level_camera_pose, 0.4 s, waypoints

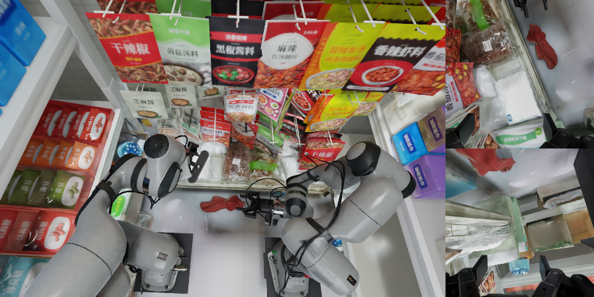R 99 1174 281, -94 26 21, -28 -25 -93, 71. L -122 867 370, 14 95 26, -44 30 -85, 90. Camera 1277, 1 89 45, 100 -1 0
R525794320406526521472475407071 L469717342514595526456530415090

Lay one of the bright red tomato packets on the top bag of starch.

R513770343411520540456477413070
